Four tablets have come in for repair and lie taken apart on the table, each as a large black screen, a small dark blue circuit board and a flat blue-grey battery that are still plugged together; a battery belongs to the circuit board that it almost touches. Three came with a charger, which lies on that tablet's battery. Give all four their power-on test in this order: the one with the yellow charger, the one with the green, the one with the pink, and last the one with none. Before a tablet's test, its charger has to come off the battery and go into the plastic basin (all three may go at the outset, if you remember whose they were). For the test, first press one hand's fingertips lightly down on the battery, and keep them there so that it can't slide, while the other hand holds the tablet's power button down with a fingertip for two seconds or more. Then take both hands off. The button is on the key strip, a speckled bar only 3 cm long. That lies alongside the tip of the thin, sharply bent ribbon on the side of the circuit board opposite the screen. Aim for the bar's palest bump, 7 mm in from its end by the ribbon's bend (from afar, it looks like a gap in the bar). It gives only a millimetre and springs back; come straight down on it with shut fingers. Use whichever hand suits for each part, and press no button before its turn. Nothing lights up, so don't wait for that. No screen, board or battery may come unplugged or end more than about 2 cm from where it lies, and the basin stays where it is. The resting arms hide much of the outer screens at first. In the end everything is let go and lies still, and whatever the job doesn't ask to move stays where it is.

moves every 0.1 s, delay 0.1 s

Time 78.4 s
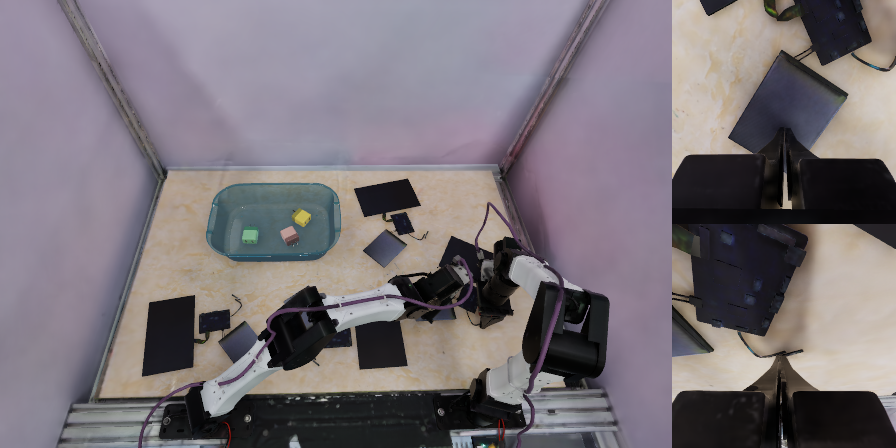C555 R602738336499600499599501489000 L570735347551576540561500421000

R500504501 L501509500
R500504500 L500509500
R500504501 L501509500
R500504501 L501509500
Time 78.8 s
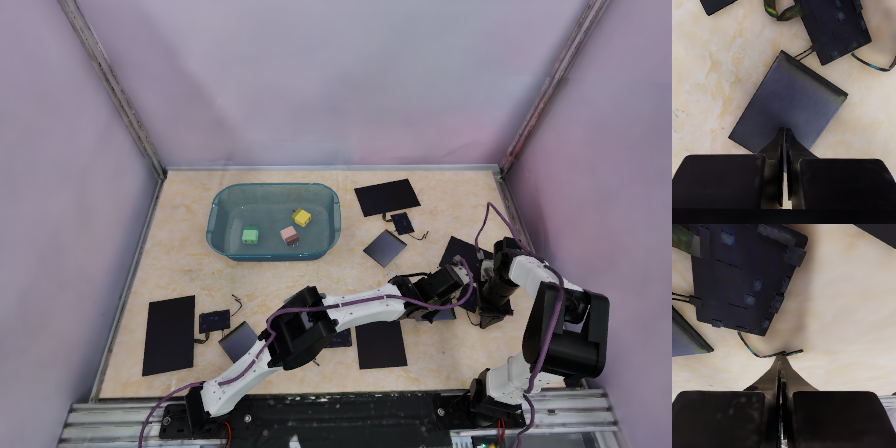C555 R602738336499600499599501489000 L570735347551576540561500421000

R500504501 L501509500
R500504501 L501509500
R500504500 L500509500
R500504501 L500509500
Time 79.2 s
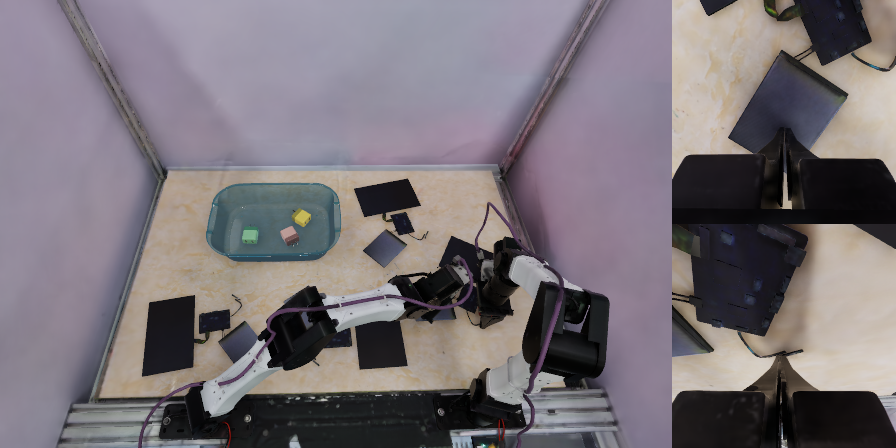C555 R602738336499600499599501489000 L570735347551576540561500421000

R500504501 L501509500
R500499501 L501508500
R500494501 L500508500
R500494501 L500502500
R500495501 L501497500
R500495502 L500488500
R500495502 L500479500
R500495502 L488477500495495500500
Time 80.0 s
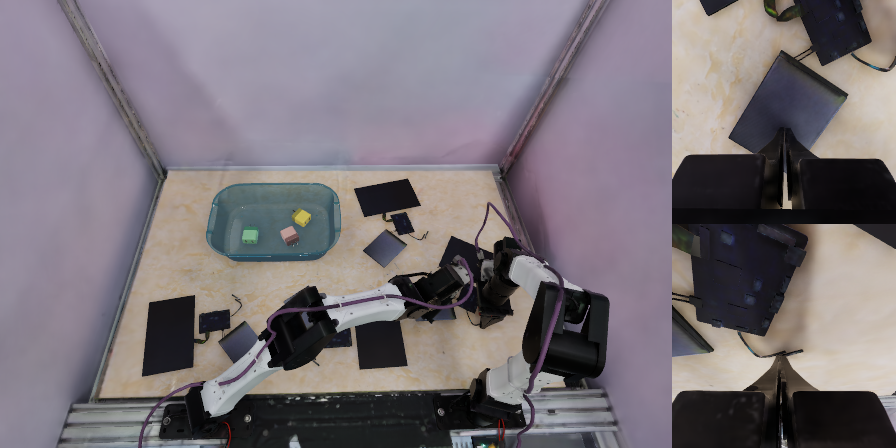C555 R601738336499600499599501489000 L570735347551576540561500421000

R500495502 L477477501491490498500
R501495502 L462480501486485497500
R501495502 L453475501483481495500
R500495502 L464471499487485495500
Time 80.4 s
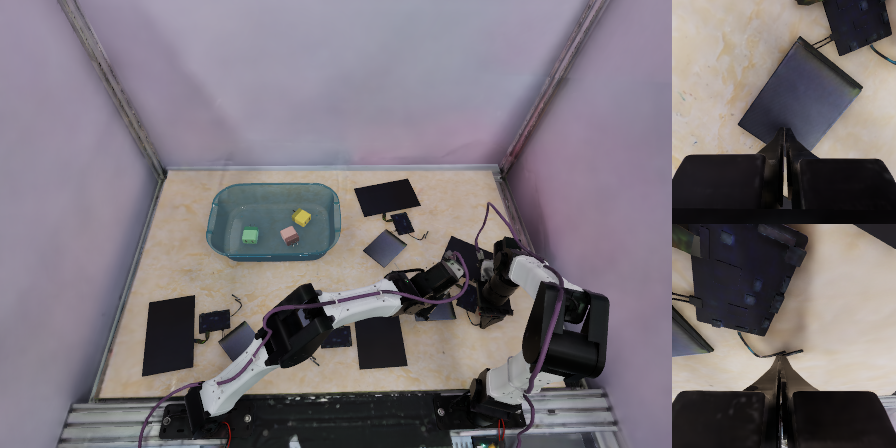C555 R601738336499600499599500489000 L564735348547580539568495427000

R501495502 L466471498486484493500
R500495502 L468473495486484492500
R500495502 L474477491488488494500
R501495502 L471474494487485493500
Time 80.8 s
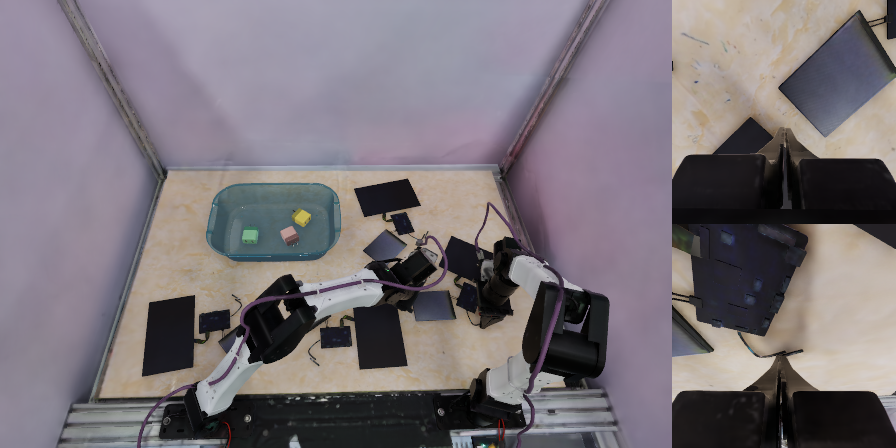C555 R601738336499600499599500489000 L552733349541584536580486441000

R501495502 L468472497487483492500
R500495502 L473476493488487493500
R500495502 L468476495487484494500
R501495502 L467476496487483493500
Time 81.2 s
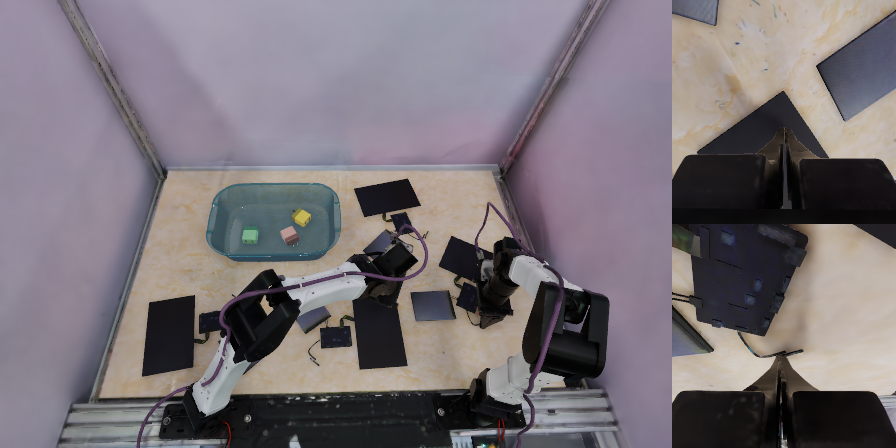C555 R601738336499600499599500489000 L542731350538586534587478456000

R501495502 L473480491489487495500
R500486502 L467480492487484495500
R500477502 L466478494487482494500
R500477502 L472481491489486495500
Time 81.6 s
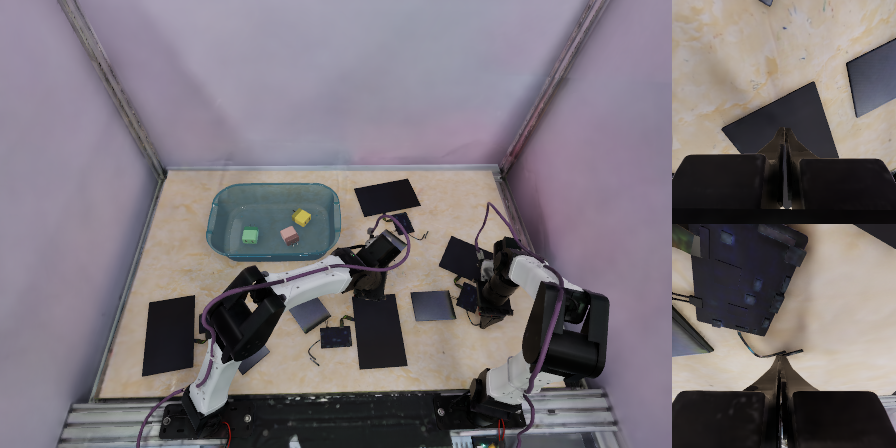C555 R601738336499600499599501489000 L533730351536588531592472473000

R487472502502496502500 L466481492488484496500
R474469502503492503500 L466480493488483496500
R475471501503492503500 L472483490489486496500
R468475502504492504500 L470483491489486497500
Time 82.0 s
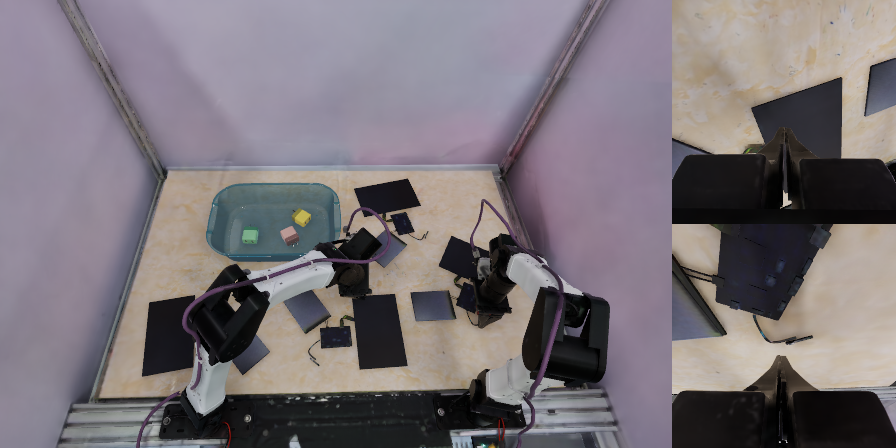C555 R597733335499600498600501495000 L523728352532590528595469492000

R465480500504492505500 L473483492490486497500
R456482499504490506500 L470485490489486497500
R466484499503493505500 L476486490491489497500
R466487497503494506500 L475485490491488497500
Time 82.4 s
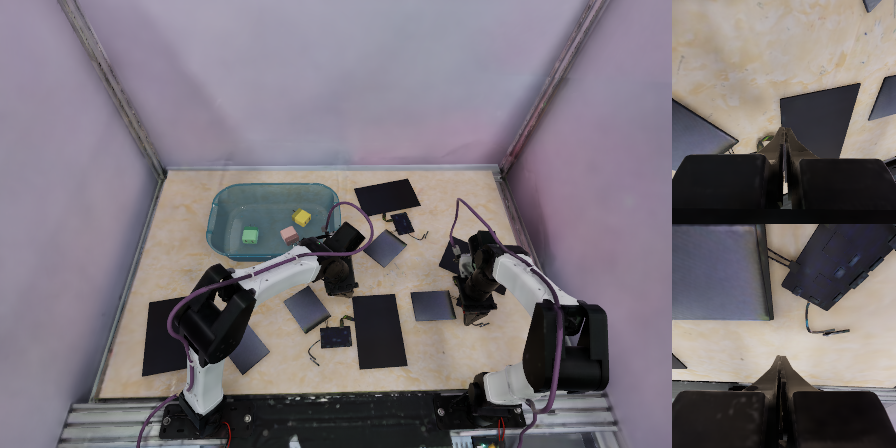C555 R586729335496600500600504507000 L514727353529592526594468508000

R464489496502494506500 L475485490491488497500
R455490496503491506500 L471485489490486498500
R465490497503493506500 L476486489492489498500
R465491497503494506500 L476486490492488498500
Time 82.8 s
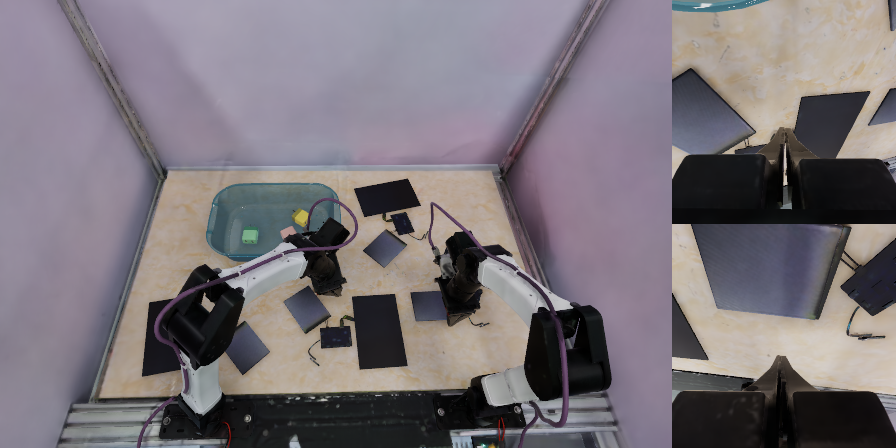C555 R575728333492600500598508517000 L507726353527593523592468523000

R464492498504494506500 L475487489492488498500
R454492498505491506500 L470488489490485498500
R463492500504494506500 L475488489492488498500
R464492502505495507500 L475488489492488499500
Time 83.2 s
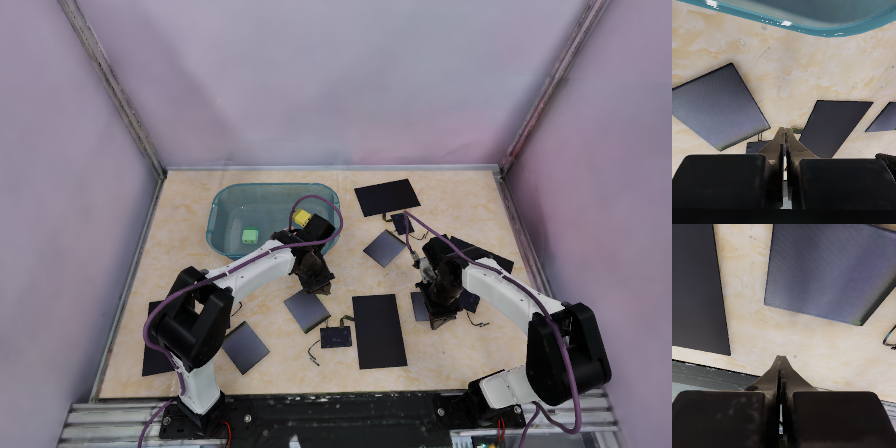C555 R564728331489599500595511528000 L499725354524595522588469536000

R462492504505495507500 L475488488492488499500
R452492504506491507500 L471488488490486499500
R461492505505493507500 L476489488492488499500
R460491508505494507500 L476489488492487499500
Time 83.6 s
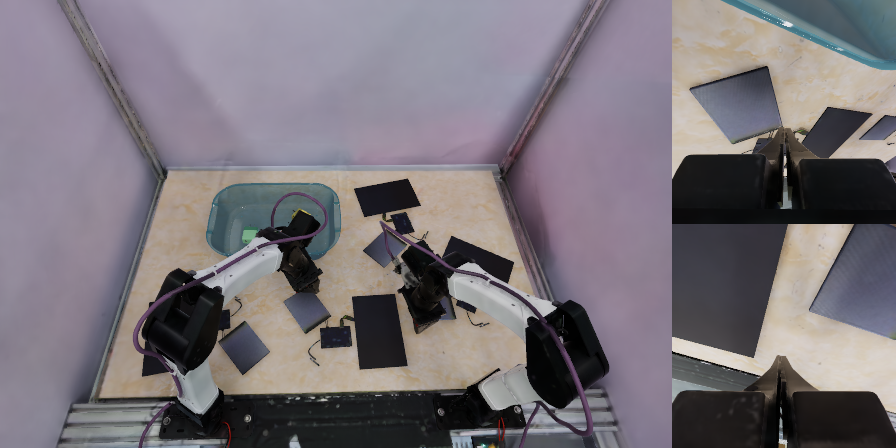C555 R554728328485599501592513537000 L492725354521596519582472549000

R458490510506494508500 L475489486491487499500
R448489508507491508500 L471489486490485499500
R458489509506493508500 L476489487492488499500
R457489509506493508500 L476490486492488499500
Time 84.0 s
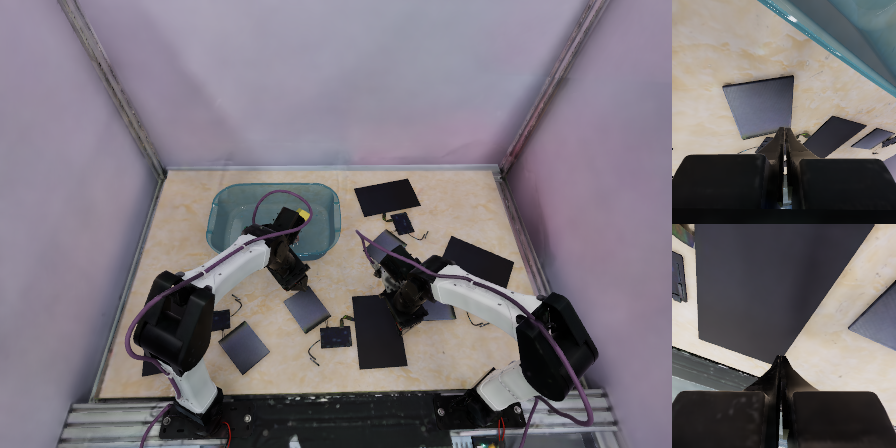C555 R543729327482598502588515546000 L484724355519597517575475561000

R456489509507493508500 L476490486492487500500
R447489507507490508500 L471490486491485500500
R457489508507493507500 L477490487492488500500
R457489510507494508500 L477491486492487500500
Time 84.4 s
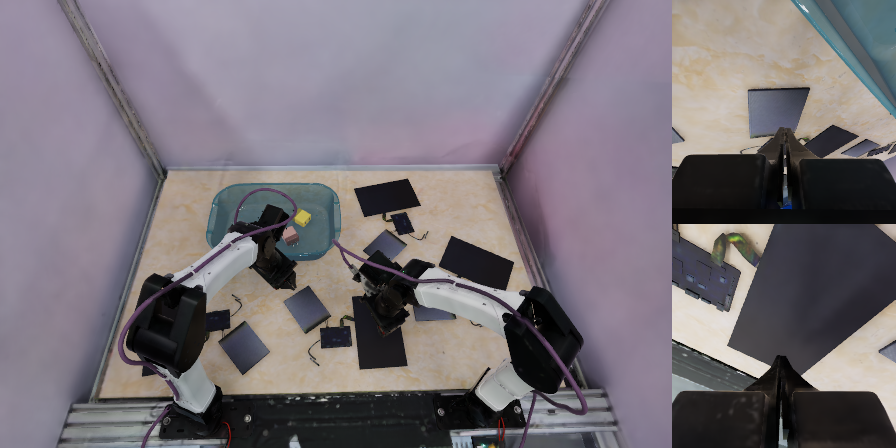C555 R532729326478597502582517555000 L476723355516598515566478572000

R456488510507493508500 L476491485492487500500
R447488509508490508500 L471491486492484500500
R456489509507492507500 L477491486493488500500
R456489509508493507500 L477491486493487500500
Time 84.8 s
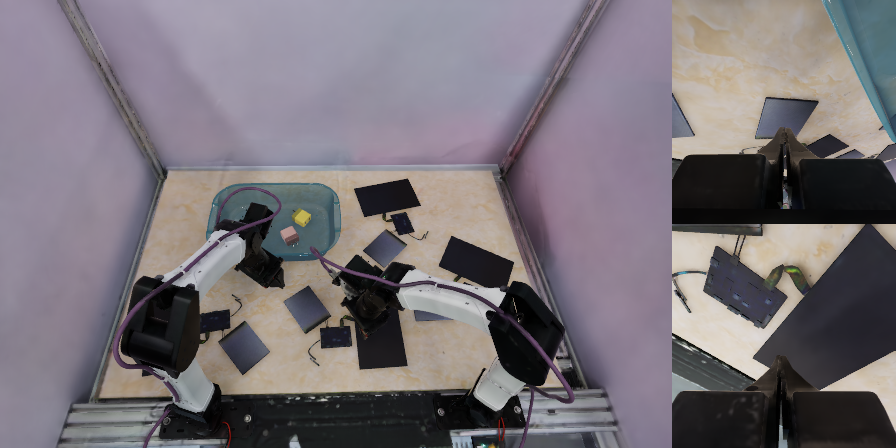C555 R520729325474596503576519562000 L469723356513598512556482581000

R456488509508493507500 L477492485492487501500
R447487508509491508500 L472492486492484501500
R456487509508493508500 L477492486493487501500
R456488510509492508500 L477492486493487502500
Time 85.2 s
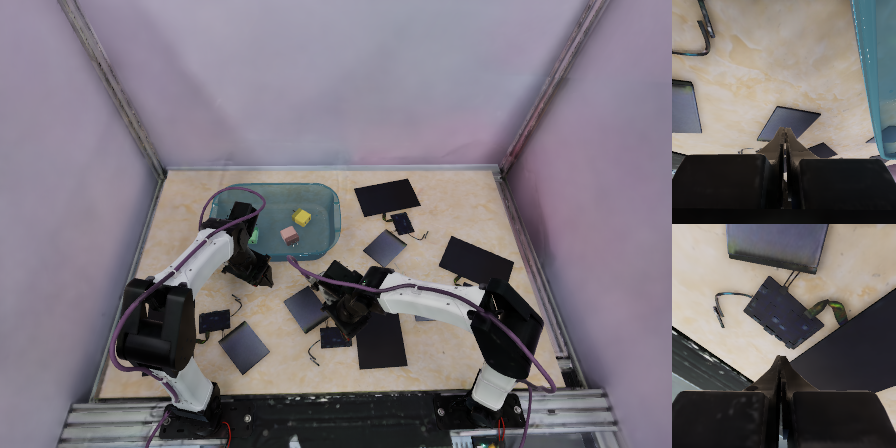C555 R509729323470595503569519570000 L461722356511599510544486589000

R455488510509492507500 L476493486493486502500
R446487510510490508500 L470494487493484503500
R455487509509491507500 L476494488494487503500
R456487509510491507500 L476495487494487503500
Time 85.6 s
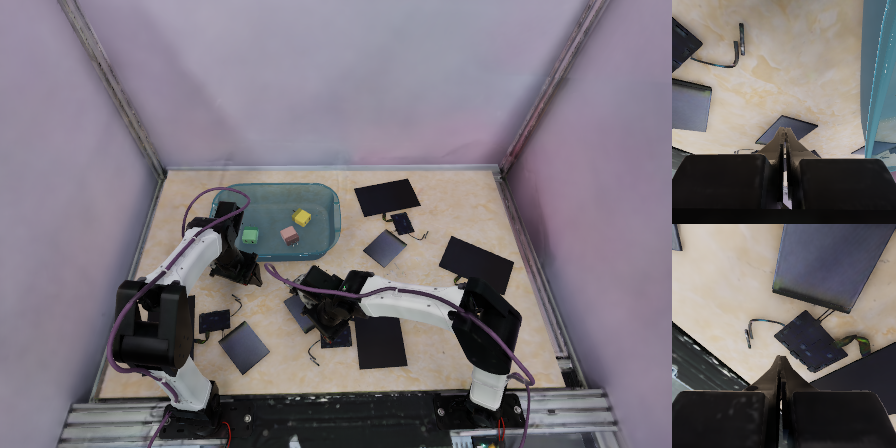C555 R499729323467594504564519575000 L455722356510599507534490594000

R456487509510490507500 L477497487494486503500
R446486509511489508500 L472499487493484504500
R456487508510490507500 L477499487494487503500
R456487508510490507500 L480502486493488503500
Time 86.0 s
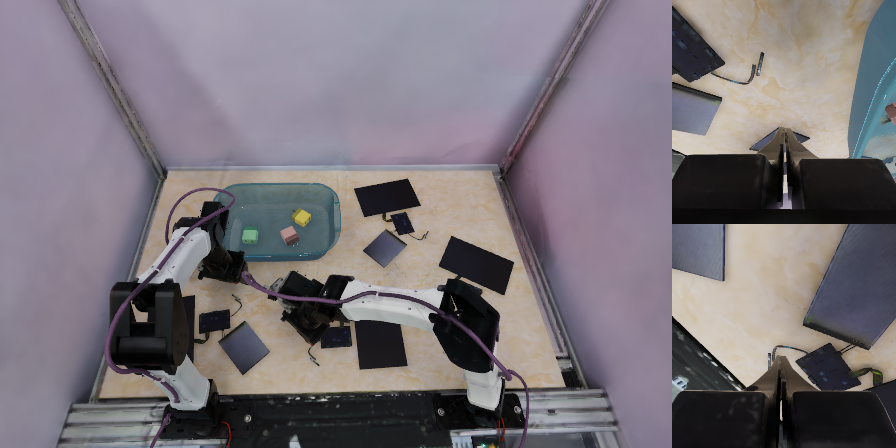C555 R486729322462592506555517582000 L446723357506600507519492598000

R456486509510490507500 L483506485493488503500
R447485509511489508500 L481510485492486503500
R458487507510491507500 L485509485493489503500
R459488505510490506500 L490509486493491503500
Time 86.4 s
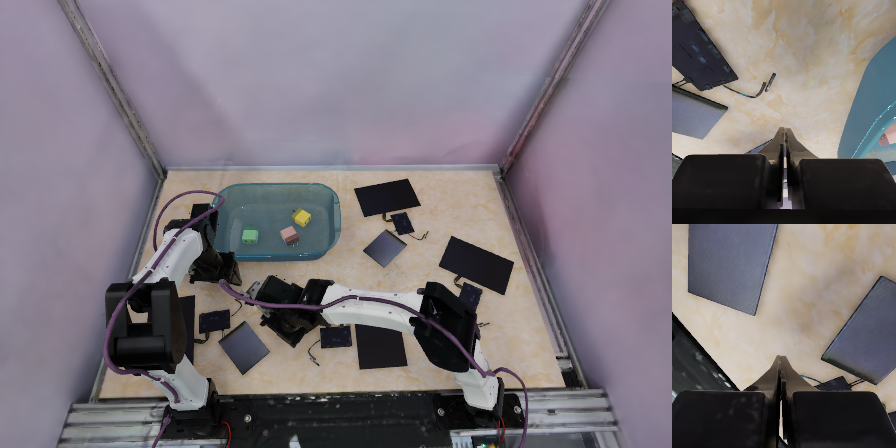C555 R474729321458590507546515587000 L441724357504600505507495600000

R457487506510490506500 L495511488494492502500
R448486508511489507500 L496513489494492502500
R459487507510491506500 L496512489494493502500
R468489505509492504500 L497508489494495502500
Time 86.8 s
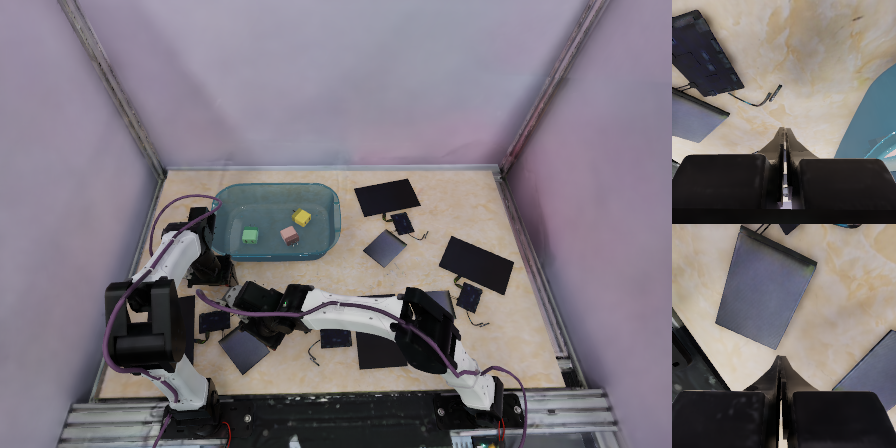C555 R461729320453588509538511592000 L439727356502600503501497600000

R473489505509493504500 L498504490495497501500
R470487507509494505500 L498502489495498501500
R472488506508494504500 L499502489495498501500
R476488506507495504500 L499502489496498501500
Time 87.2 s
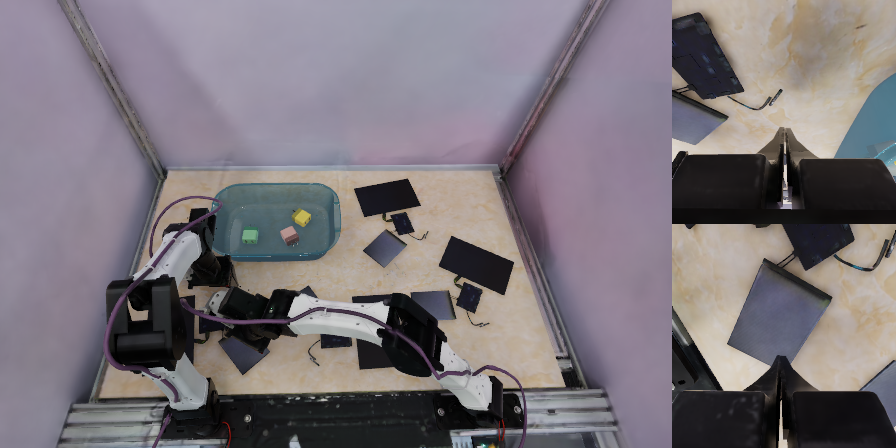C555 R454730320451587510532507595000 L439728356501600502498498600000

R480488507506495504500 L499502489496499501500
R484489507506496503500 L499502491496499500500
R485489507506496503500 L500500493
R484489506506496504500 L500499496
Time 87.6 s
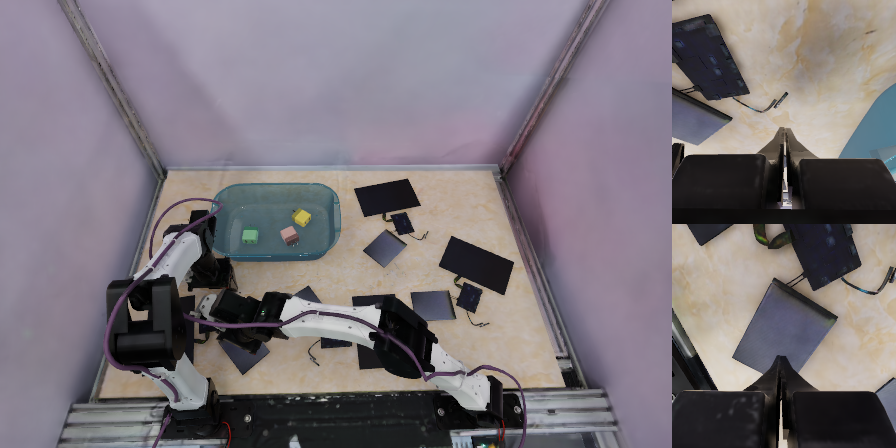C555 R450730320450586510528505596000 L438729354500600500497500600000

R484490505506496504500 L500499498
R485489505505497504500
R486487506505498504500
R489486507505498504500
